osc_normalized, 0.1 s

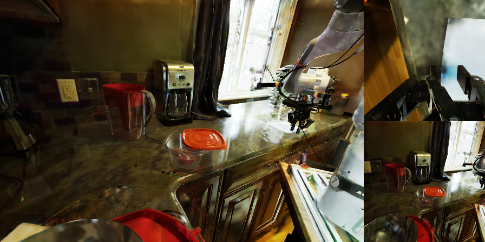R 487 18 13, 1 2 -100, 80 61 2, 33. Camera -501 377 363, 88 31 -37, 34 -94 4

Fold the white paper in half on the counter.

[0.002, 0.002, 0.001, 0.000, 0.000, 0.000, 1.00]
